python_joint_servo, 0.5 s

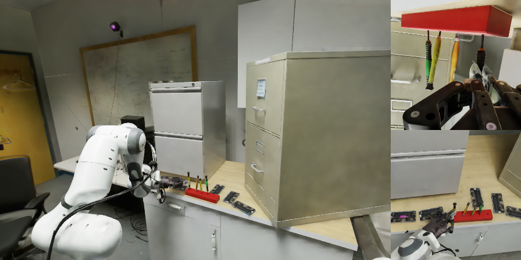R joints 23 37 8 -111 -103 102 141, 684 124 72, 72 -67 -16, 67 74 -9, 11. Camera -193 -564 669, 80 56 -23, 57 -82 -4
arm.servo_j([0.402, 0.638, 0.148, -1.943, -1.789, 1.775, 2.468])
arm.gripper.move(0.011)

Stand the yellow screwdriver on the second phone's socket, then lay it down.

arm.servo_j([0.380, 0.537, 0.158, -2.011, -1.788, 1.817, 2.519])
arm.gripper.move(0.000)
